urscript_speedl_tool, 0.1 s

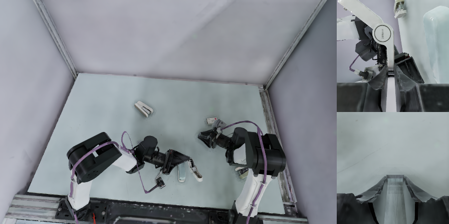R 184 903 450, -82 17 54, 55 -1 84, 24. L 95 843 302, 95 20 -26, -15 97 19, 8. Camera 938, 2 84 54, 100 -2 0

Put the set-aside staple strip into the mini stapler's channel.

speedl(in_tool([0.000, 0.000, 0.000, 0.00, 0.00, 0.00]), a=5) # right
rq_move(255) # right
speedl(in_tool([0.000, 0.000, 0.000, 0.00, 0.00, 0.00]), a=5) # left
rq_move(255) # left
